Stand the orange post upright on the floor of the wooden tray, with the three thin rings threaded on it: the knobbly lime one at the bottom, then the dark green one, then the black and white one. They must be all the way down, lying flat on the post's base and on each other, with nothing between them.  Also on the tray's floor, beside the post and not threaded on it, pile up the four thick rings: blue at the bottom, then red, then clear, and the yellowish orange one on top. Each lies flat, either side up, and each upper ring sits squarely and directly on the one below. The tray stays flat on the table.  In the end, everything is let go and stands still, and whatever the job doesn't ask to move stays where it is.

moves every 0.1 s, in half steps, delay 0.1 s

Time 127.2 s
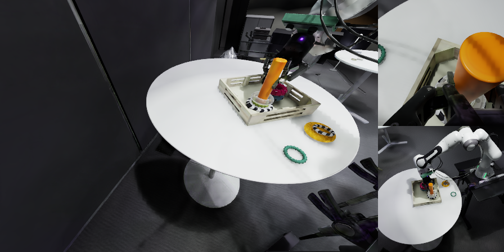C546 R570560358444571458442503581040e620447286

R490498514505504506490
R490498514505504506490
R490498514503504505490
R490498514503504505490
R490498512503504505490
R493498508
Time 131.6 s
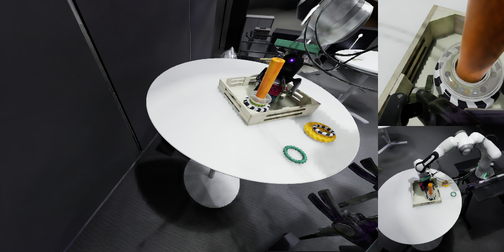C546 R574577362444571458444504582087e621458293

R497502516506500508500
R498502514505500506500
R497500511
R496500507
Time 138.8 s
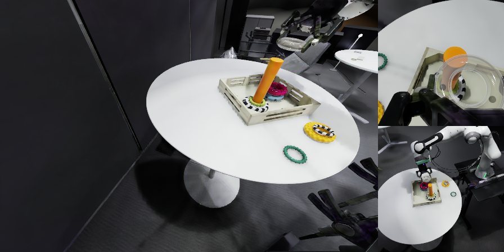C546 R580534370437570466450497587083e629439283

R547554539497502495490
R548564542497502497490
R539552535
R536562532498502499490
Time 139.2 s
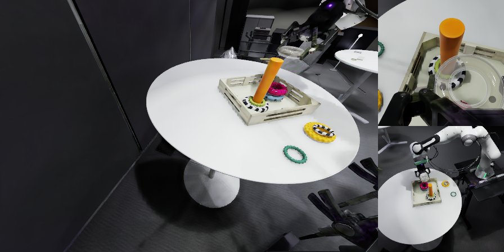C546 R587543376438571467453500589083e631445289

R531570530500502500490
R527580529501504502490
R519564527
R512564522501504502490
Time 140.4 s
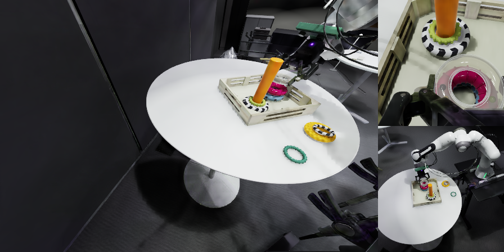C546 R593568380437572470458502591083e632458297

R500514508
R500516508
R500518508
R500514508
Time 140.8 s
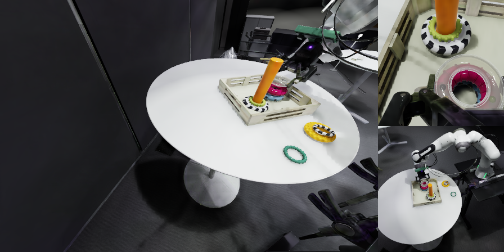C546 R593570380437572470458502591083e632460297

R500508508
R500502508
R500498508
R500498506
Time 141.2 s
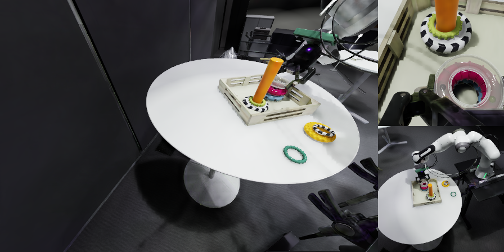C546 R593571380437571470458501591083e632461298

R501498504
hold
hold
hold
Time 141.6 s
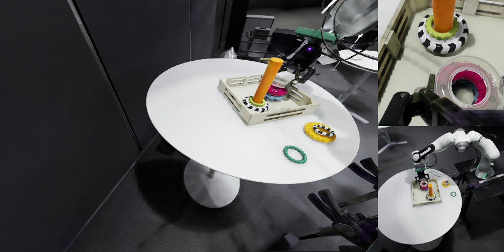C546 R593571381435570471459499591083e633461298

hold
hold
hold
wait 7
R501502498499500498514
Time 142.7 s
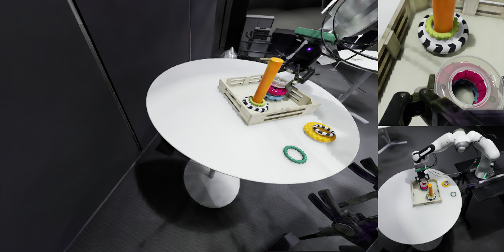C546 R593571381435570471458500591083e633461298

R501502498499500498505
R500500500500500500505
hold
hold
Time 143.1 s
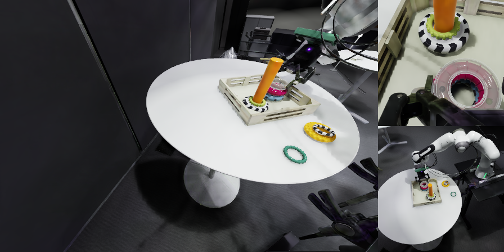C546 R593571381436571470458500591088e633461298

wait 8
R510498503
R519496508
R528494513
R531492514
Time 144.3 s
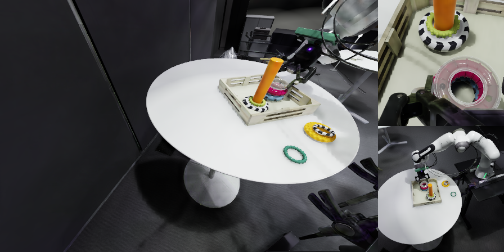C546 R595571381436571471458500591088e634461298

R536490513
R536488511
R537476509
R534466506
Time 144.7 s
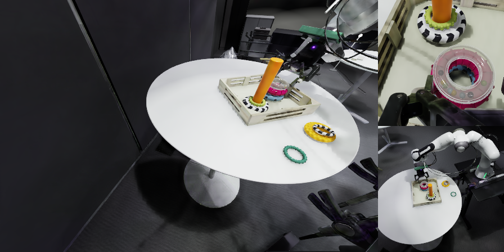C546 R599570384436572472459499591088e635461299

R530452499
R527442487
R512448455
R498452424
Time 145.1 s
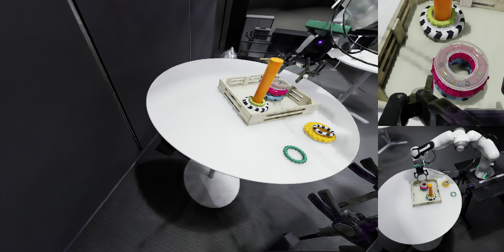C546 R603566385436572472459498591088e637460298

R488462409
R481474390
R475482382
R473488375
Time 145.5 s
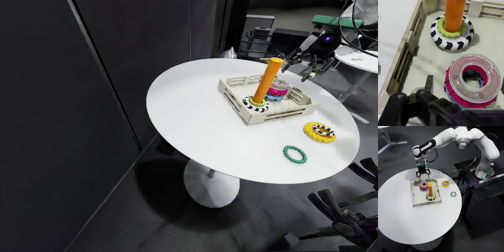C546 R602562376436571470459500591088e636452294

R481486398
R480486400502500501491
R479488397502500501491
R474490387503502503493
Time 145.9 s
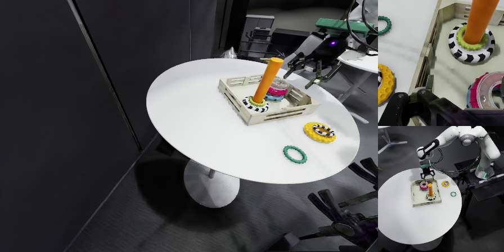C546 R599563365437571469458502591082e633444289

R477488409
R474488408
R470490407505502506500
R464492397505504506500
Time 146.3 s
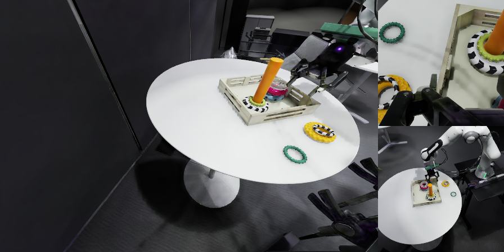C546 R596564353438572468457502590079e632438283

R471490416503504505500
R470490413503504505500
R469492411505504506500
R467494402505504506500
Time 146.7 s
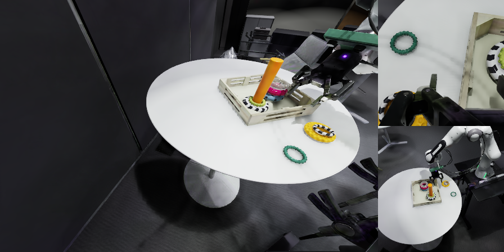C546 R592566341438571468457503590079e631433278

R474492421505504506500
R473494418505502504500
R469496415505504504500
R466500406505504504500
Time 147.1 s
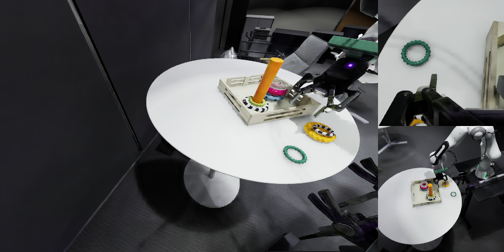C546 R589568331438571468457503590079e630430274

R473496423505502504500
R474498421505502504500
R473500418505504504500
R471504412505504506500
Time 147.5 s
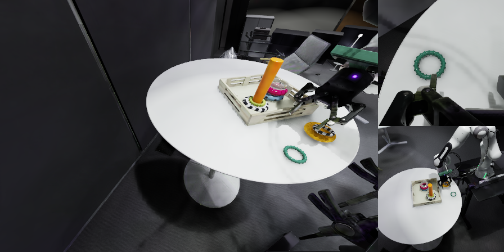C546 R585571320438571468457503590079e629428271

R476500428505502504500
R480506435505502504500
R481506446505504504500
R482508449505504504500
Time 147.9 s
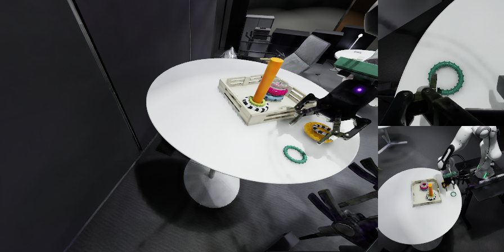C546 R581574310437571468457503590079e627426269

R485508454505502504500
R486504462505502504500
R489506474505502504500
R493508483
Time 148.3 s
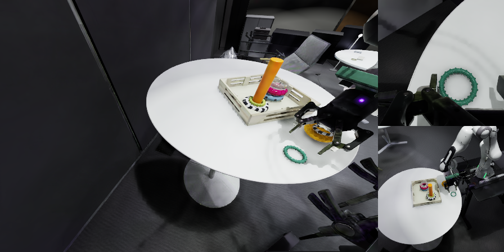C546 R580577304437571468457502590079e626427268

R493510488
R495514490
R495518490
R492520491
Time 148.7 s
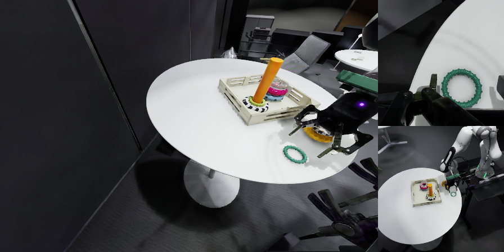C546 R579579303436571469457501590079e626427269

R494514494
R493508496
R492502500
R491500501
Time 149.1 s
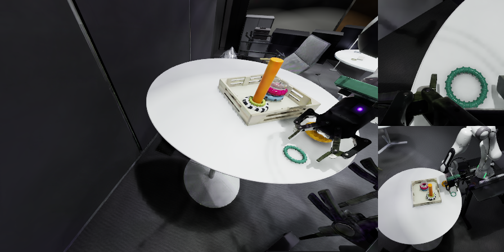C546 R580581302437571469457502590079e625428270

R491498501
R491498501
R494498500
hold
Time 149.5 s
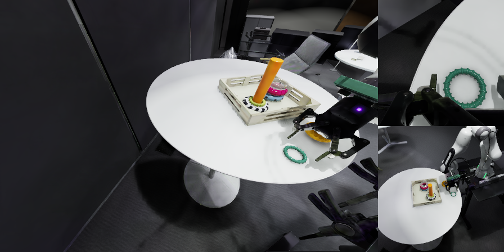C546 R579581302436571470458500591079e625428270

hold
hold
hold
hold
